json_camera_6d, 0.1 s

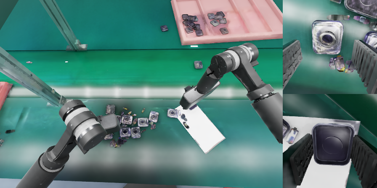R 220 41 634, 3 43 90, 84 -50 21, 40. L -146 160 583, 4 43 90, 97 -24 7, 54. Camera 636, -2 -43 -90
{"right": {"position": [0.220, 0.041, 0.634], "rotation": [-0.544, -0.751, 0.375, 0.838, -0.504, 0.207], "gripper": 0.040}, "left": {"position": [-0.146, 0.160, 0.583], "rotation": [-0.244, -0.872, 0.425, 0.969, -0.237, 0.071], "gripper": 0.054}}

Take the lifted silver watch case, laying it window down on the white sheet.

{"right": {"position": [0.221, 0.043, 0.635], "rotation": [-0.543, -0.750, 0.377, 0.839, -0.502, 0.211], "gripper": 0.025}, "left": {"position": [-0.147, 0.158, 0.583], "rotation": [-0.242, -0.874, 0.420, 0.970, -0.235, 0.070], "gripper": 0.053}}
